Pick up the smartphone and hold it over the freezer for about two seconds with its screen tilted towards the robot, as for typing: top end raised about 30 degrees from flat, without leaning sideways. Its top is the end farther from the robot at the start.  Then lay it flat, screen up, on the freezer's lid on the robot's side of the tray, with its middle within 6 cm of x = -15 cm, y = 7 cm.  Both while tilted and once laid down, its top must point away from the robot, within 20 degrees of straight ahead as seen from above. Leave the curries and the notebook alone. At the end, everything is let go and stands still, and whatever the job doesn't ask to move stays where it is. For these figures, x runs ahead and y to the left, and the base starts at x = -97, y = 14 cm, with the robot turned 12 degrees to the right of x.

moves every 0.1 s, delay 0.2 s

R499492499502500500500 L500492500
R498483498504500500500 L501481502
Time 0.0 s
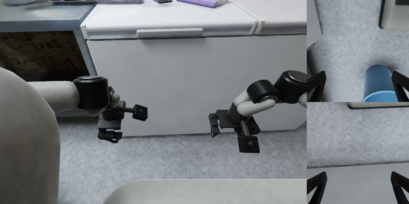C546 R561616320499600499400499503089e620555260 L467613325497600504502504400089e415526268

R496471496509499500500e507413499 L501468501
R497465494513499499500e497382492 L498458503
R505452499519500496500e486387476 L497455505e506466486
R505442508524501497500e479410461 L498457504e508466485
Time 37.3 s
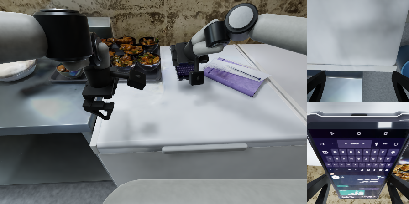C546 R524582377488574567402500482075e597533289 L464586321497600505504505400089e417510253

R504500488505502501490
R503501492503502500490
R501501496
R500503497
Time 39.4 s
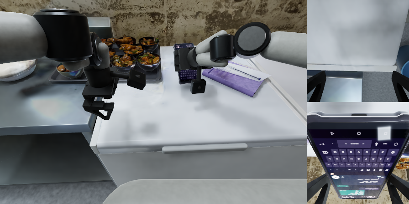C546 R526581371489565575401500486075e603534282 L464586321497600505504505400089e417510253

hold
hold
hold
hold
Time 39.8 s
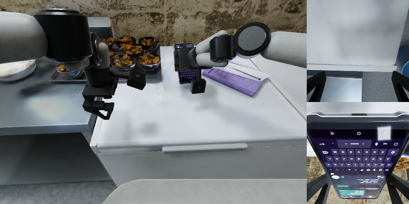C546 R526581371489565575401500486075e603534282 L464586321497600505504505400089e417510253

hold
hold
hold
hold
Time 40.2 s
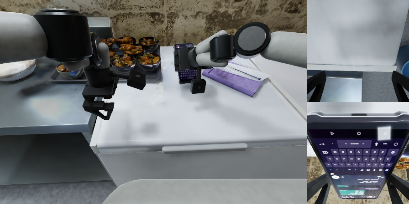C546 R526581371489565575401500486075e603534282 L464586321497600505504505400089e417510253

hold
hold
R497500494498500500490
R495501489497500500490
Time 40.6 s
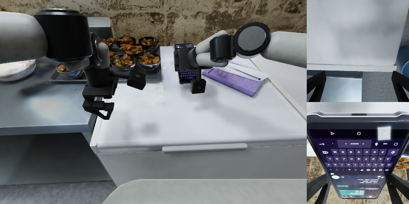C546 R526581371489565575401500486075e603534282 L464586321497600505504505400089e417510253

R489503479492499500490
R485503472488499499490
R483503469484499497490
R479503466482498497490
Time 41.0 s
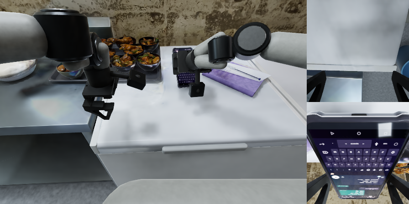C546 R525583367490569572401498487075e603534282 L464586321497600505504505400089e417510253

R479506468482498498490
R484509472483499497490
R486513473484499497490
R485513474486498498490
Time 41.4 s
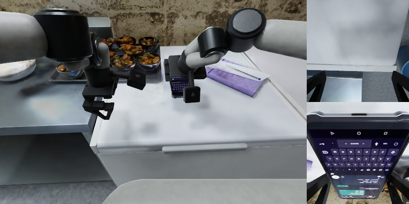C546 R518586353493586550401498488075e599531286 L464586321497600505504505400089e417510253

R487517477491498499490
R489520480495498499490
R491523484497499500490
R492522488e500519503
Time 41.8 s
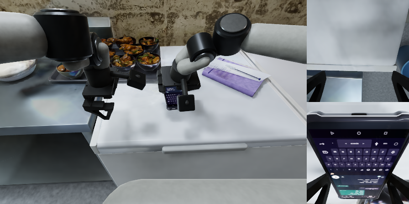C546 R514592345495593536401499488075e596532289 L464586321497600505504505400089e417510253

R495518493e500517502
R496516495
R497509498
R497506498
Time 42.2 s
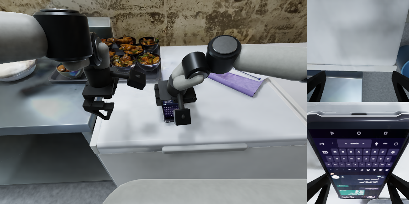C546 R512602340495594533401500487075e596539290 L464586321497600505504505400089e417510253

R497503498
R497501498
R496501498
R497501498
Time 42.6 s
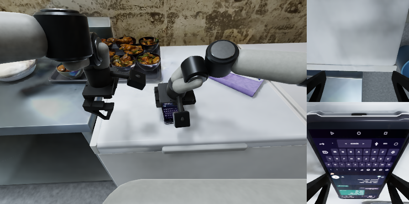C546 R512604340496594534401500487075e596540290 L464586321497600505504505400089e417510253

R497500498
R499501498
R499501498
R499500498
R499500498500500500514
R499499499
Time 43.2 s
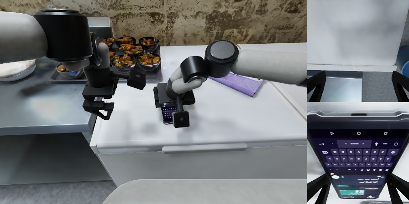C546 R511604340495594534401499487075e596540290 L464586321497600505504505400089e417510253

R500499499500500500513
R502499500
R502499500
hold
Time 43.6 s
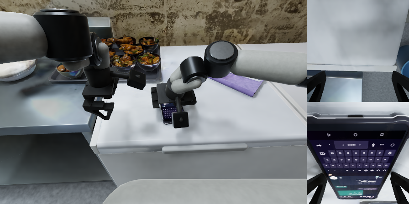C546 R510604339494594534401499487088e596540290 L464586321497600505504505400089e417510253

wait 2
R501492499
R501485498
R507470497
R513456498
R524454498
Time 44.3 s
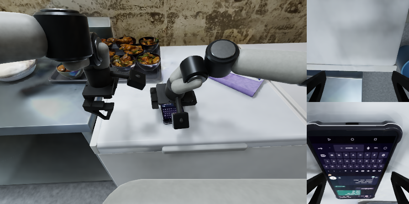C546 R510601337493595532401498486089e597538289 L464586321497600505504505400089e417510253

R532461495
R529476497
R521484500
R510492500
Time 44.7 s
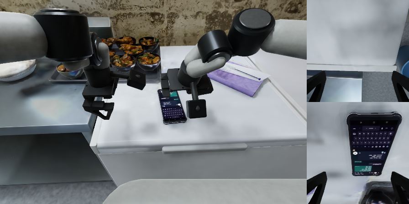C546 R519587335495594533401499487089e602529282 L464586321497600505504505400089e417510253

R502494501
R500495502
R499495502
R499495502
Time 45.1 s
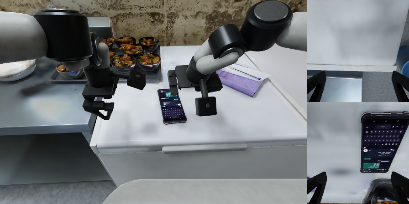C546 R523585334495594533401499488089e604526279 L464586321497600505504505400089e417510253

R500495502
R500496501
R500497501
hold
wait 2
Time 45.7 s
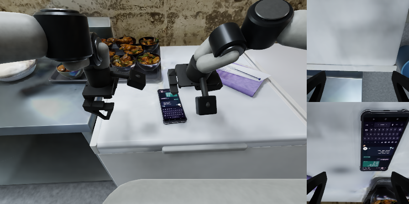C546 R522584335495594534401499487089e604525279 L464586321497600505504505400089e417510253

hold
hold
hold
hold
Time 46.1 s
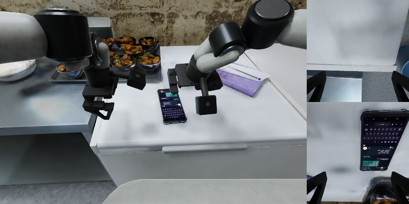C546 R522584335495594534401499487089e604525279 L464586321497600505504505400089e417510253

hold
hold
hold
hold
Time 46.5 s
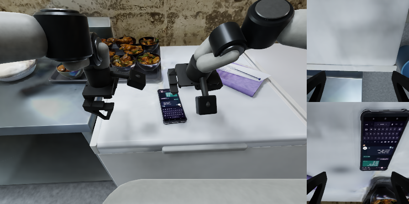C546 R522584335495594534401499487089e604525279 L464586321497600505504505400089e417510253

hold
hold
hold
